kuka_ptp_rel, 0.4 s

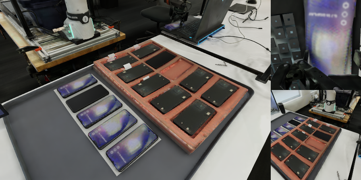R joints 30 43 31 -104 -33 138 1, 327 555 45, 0 -1 -100, -98 18 0, 79. Camera 858 -480 466, -47 54 -69, 74 67 2

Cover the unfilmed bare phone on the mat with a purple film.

PTP_REL {A1 0.02, A2 0.01, A3 -0.06, A4 0.03, A5 0.04, A6 0.03, A7 -0.05}
GRIP(79.0)
